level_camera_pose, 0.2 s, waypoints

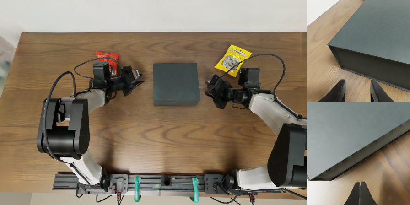R 223 715 296, -55 74 38, 54 -4 84, 0. L -68 699 361, 82 40 42, 39 15 -91, 25. Camera 794, -2 94 34, 100 2 0
R556679324445574538554496584000 L483675340582540542539515409025

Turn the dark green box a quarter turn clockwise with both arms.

R551682322446576536556500583000 L485679348578548540541509409014
